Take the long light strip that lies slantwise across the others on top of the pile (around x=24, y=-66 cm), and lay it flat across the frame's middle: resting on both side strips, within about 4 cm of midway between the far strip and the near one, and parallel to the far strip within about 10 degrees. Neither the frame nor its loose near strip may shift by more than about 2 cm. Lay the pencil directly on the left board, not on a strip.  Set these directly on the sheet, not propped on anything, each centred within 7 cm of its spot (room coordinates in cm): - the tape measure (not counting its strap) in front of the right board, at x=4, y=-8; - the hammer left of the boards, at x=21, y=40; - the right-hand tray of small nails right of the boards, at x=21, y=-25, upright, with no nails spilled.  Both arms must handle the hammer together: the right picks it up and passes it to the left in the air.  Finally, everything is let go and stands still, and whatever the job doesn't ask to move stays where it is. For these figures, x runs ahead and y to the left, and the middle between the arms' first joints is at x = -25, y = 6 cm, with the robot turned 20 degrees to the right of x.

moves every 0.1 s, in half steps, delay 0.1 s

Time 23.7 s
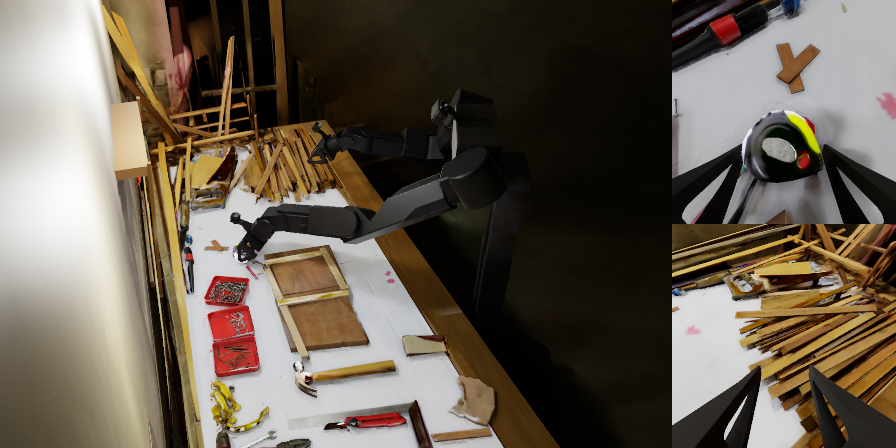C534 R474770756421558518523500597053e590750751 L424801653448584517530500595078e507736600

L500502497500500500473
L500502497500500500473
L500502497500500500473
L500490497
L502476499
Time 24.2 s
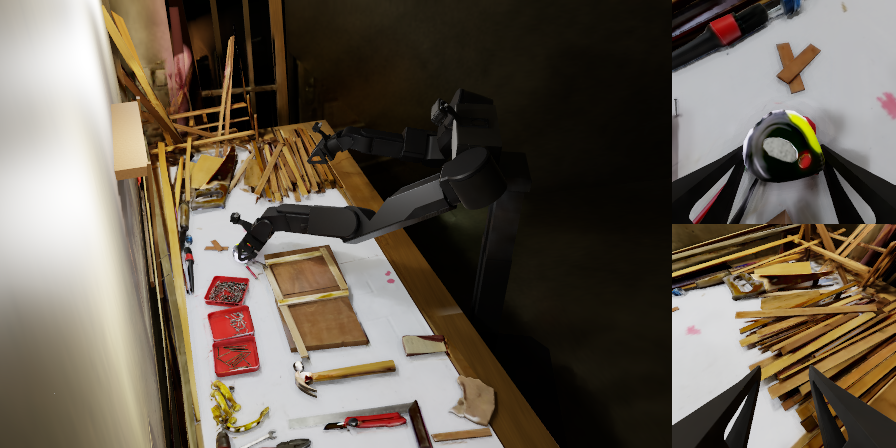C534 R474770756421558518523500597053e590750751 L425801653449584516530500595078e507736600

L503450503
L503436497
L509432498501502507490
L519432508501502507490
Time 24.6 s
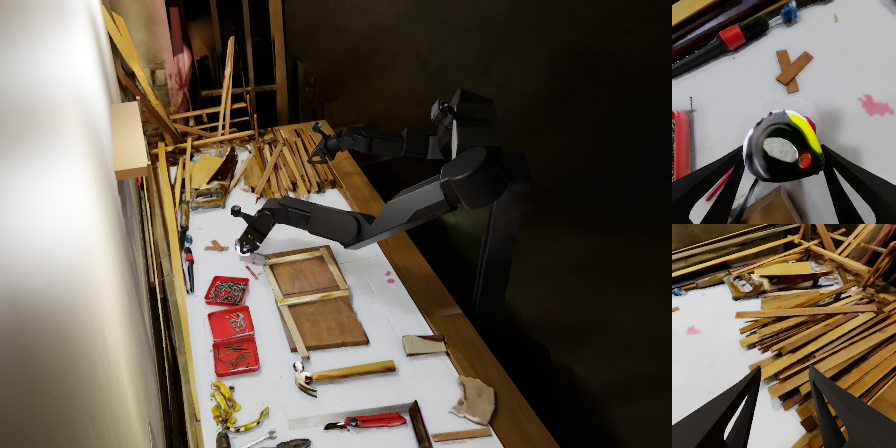C534 R474770756421558518523500597053e590750751 L427792653451585516528499596078e508738596

L524448514502504506490
L518464513501506504490e498502478
L507484499e495496484
L498494491
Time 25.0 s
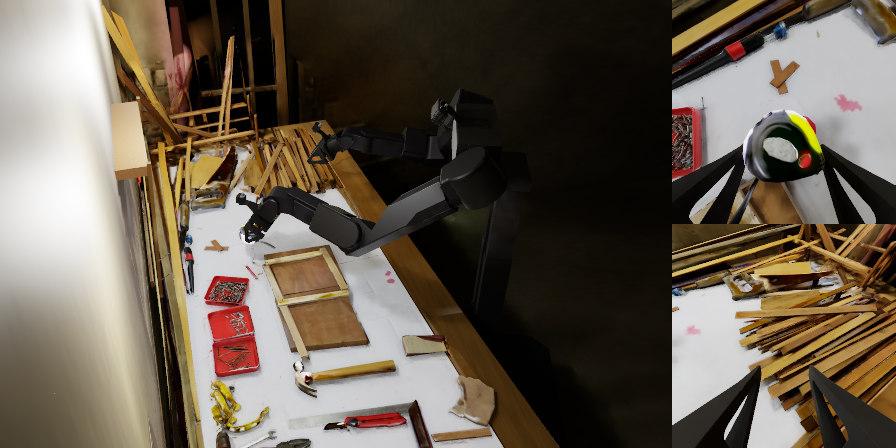C534 R474770756421558518523500597053e590750751 L432785656451585518530498595078e508740592

L494494489
L495492494
L495492494
L495492494
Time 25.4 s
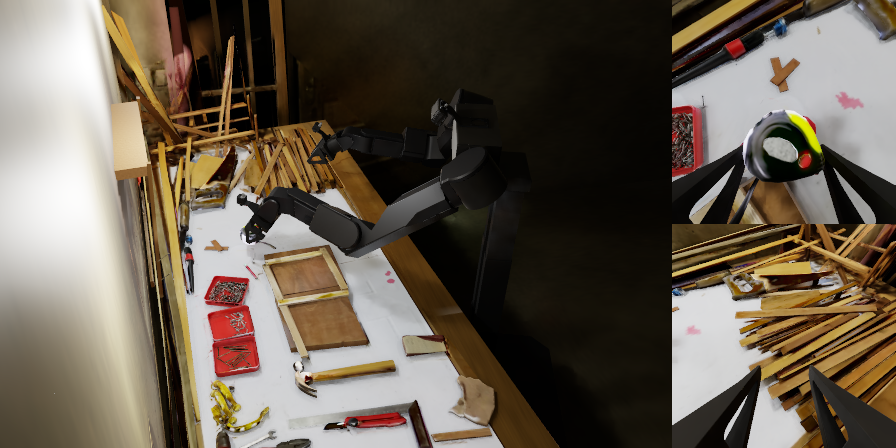C534 R474770756421558518523500597053e590750751 L431785655450585517530498595078e508740592

L495494494
L497496497
L499496498
hold
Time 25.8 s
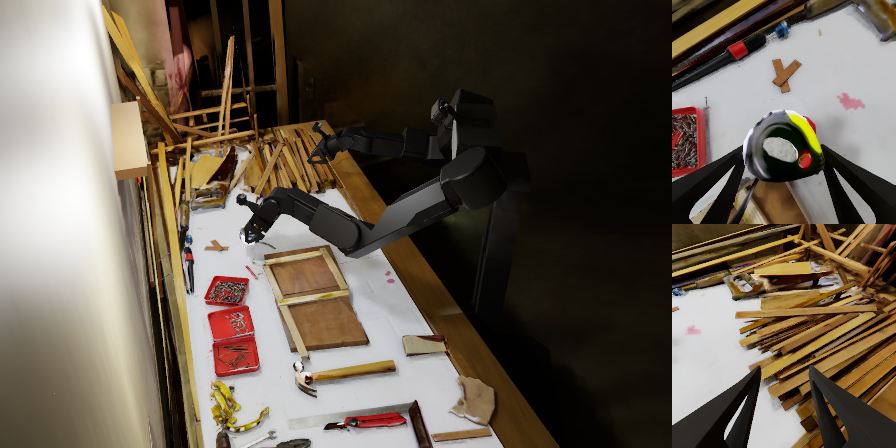C534 R474770756421558518523500597053e590750751 L431784655450585517530499595078e508740591

hold
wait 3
L517498499
L536498500
L569502503501504502490
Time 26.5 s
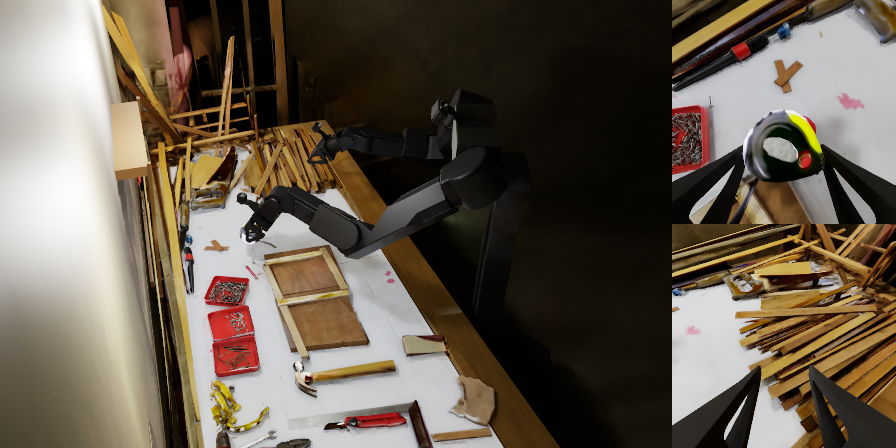C534 R474770756421558518523500597053e590750751 L432781654448584516529499596078e510742588

L602516503500506500490
L627516505502510499490
L636502509503510500490
L635492512505510503490
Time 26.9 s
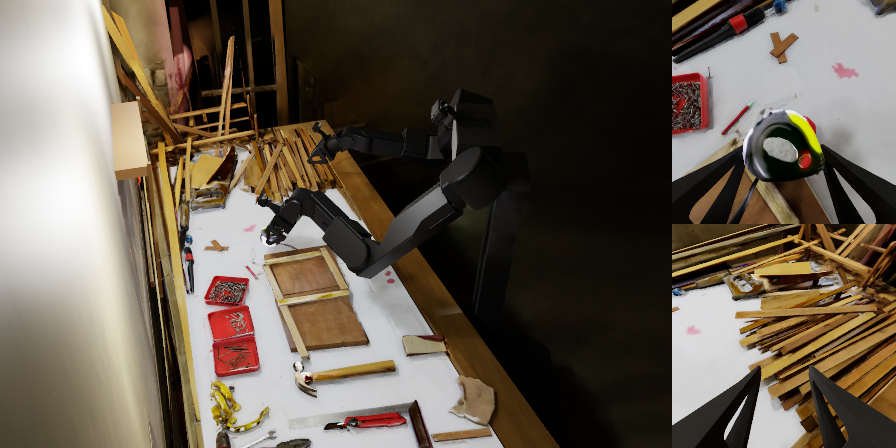C534 R474770756421558518523500597053e590750751 L454784651449585515530501595078e516751580

L637492513506512501490
L637498508504512499490
L636500503503510500490
L639502504503508500490
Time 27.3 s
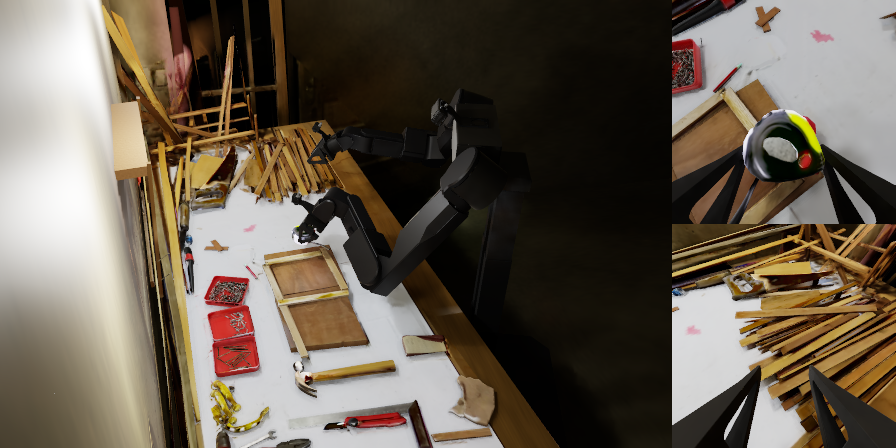C534 R474770756421558518523500597053e590750751 L479782651449584517534501594078e524759574

L640502505503510497490
L640504505503510495490
L632504499502510499490
L581502502500508500490
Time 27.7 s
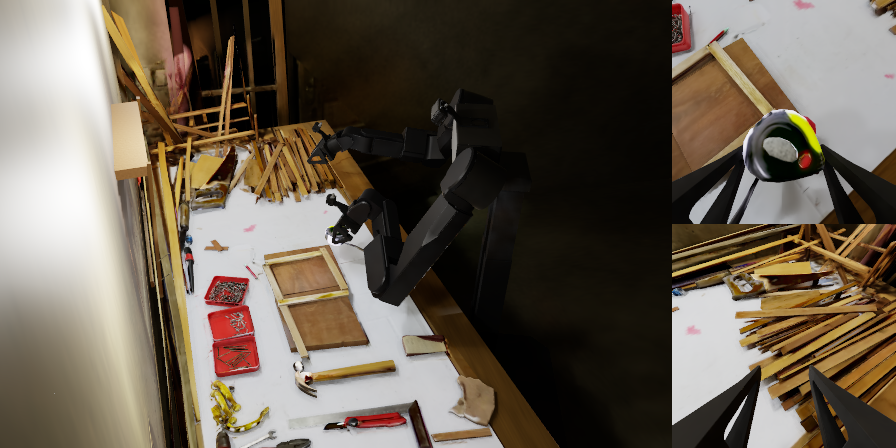C534 R474770756421558518523500597053e590750751 L509785651454586522535494594078e525759574

L534504501493510511490e418418545
L530524509496510511490
L562584507497504490490
L542592507498504491490e597598473
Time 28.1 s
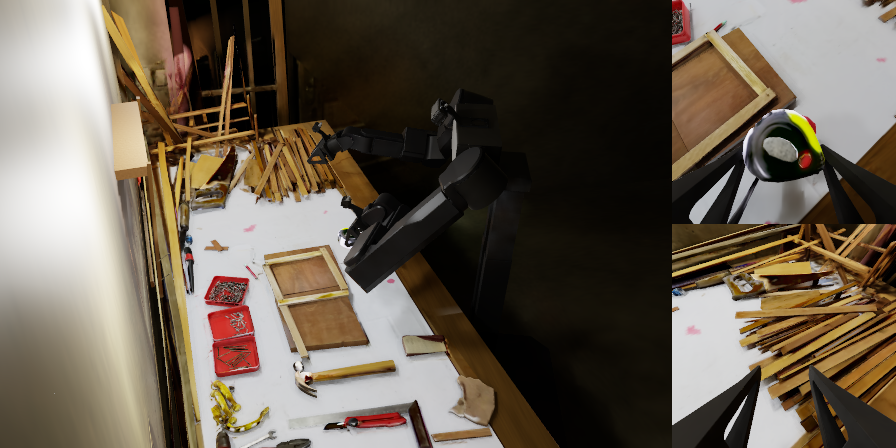C534 R474770756421558518523500597053e590750751 L512787649448583522540500592078e515749577

L505558503e580574472
L499548493499492493490
L495536491496494498490
L495524494
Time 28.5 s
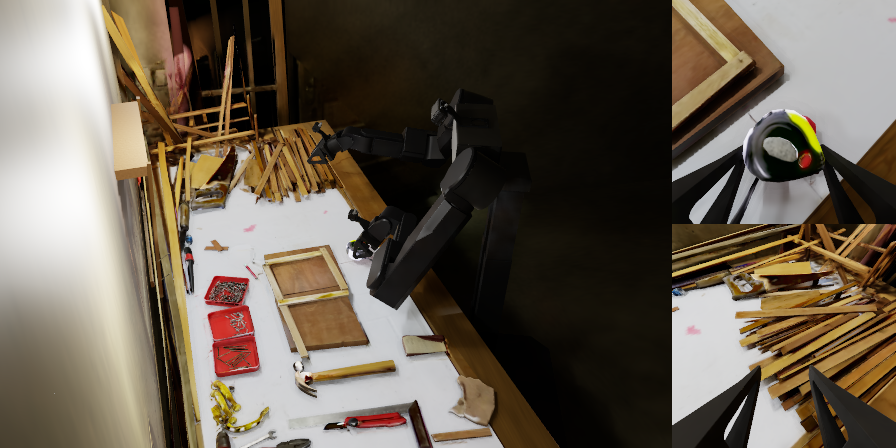C534 R474770756421558518523500597053e590750751 L515798651451584523541499591078e529763573

L502518499e532524492
L504514499e531522493
L506514498501496494490
L503508500
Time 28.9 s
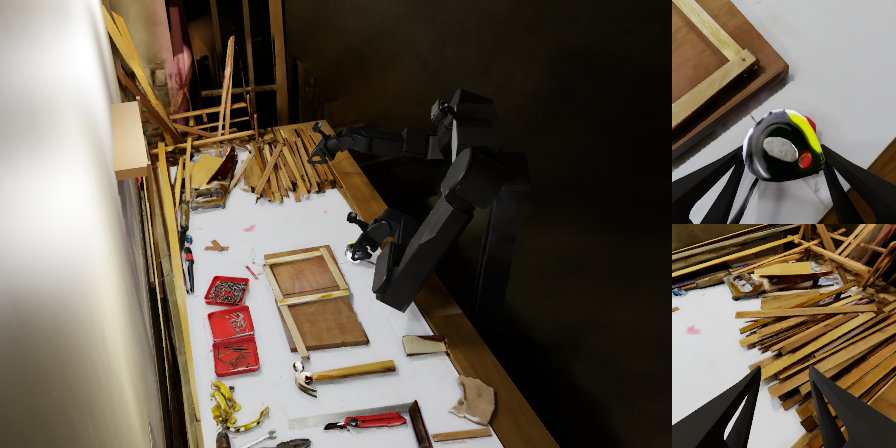C534 R474770756421558518523500597053e590750751 L516799651450584523541499591078e532765572

L500506500
L502508499
L503508500
L504506502
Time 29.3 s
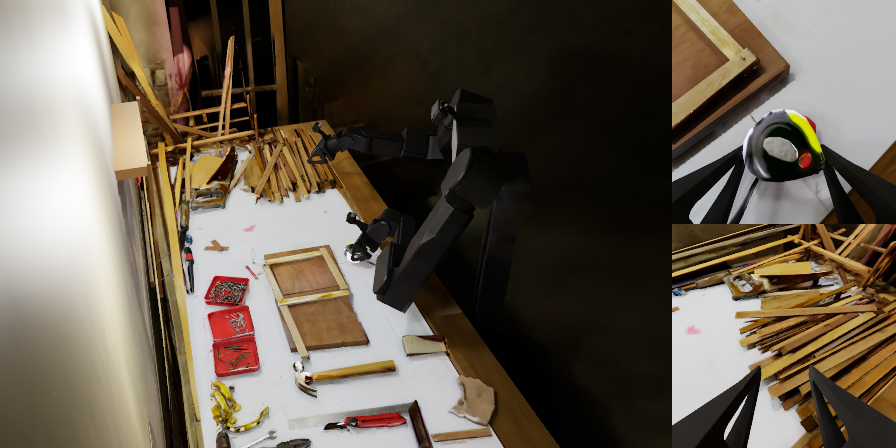C534 R474770756421558518523500597053e590750751 L515800650451584522540499592078e532765572

hold
hold
hold
hold
L500500500500500500523
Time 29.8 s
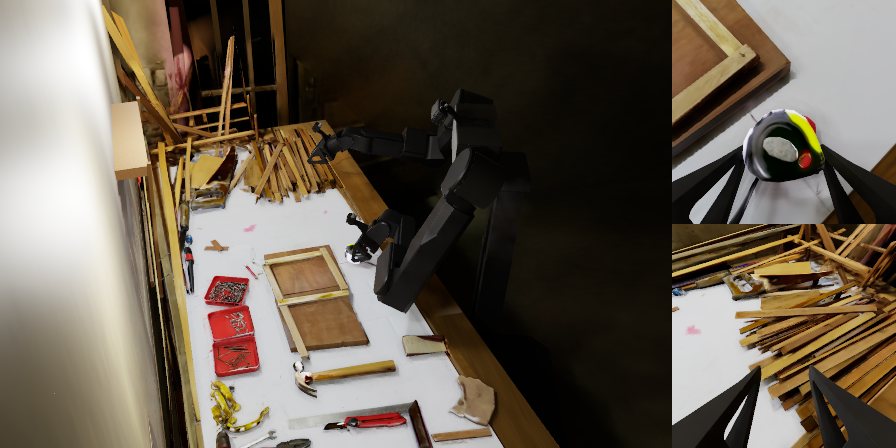C534 R474770756421558518523500597053e590750751 L515800650451584522540499592078e532765571

L500500500500500500523
L500500500500500500519
hold
hold
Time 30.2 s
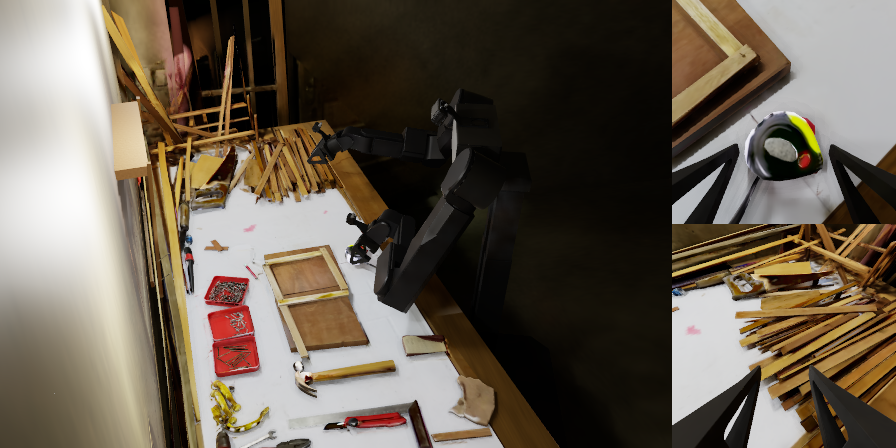C534 R474770756421558518523500597053e590750751 L515800650451584522539499592099e532765572

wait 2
L502482499501500504500
L500466500502500506500
L494436502504504512500
L480408501508502519500e487488493
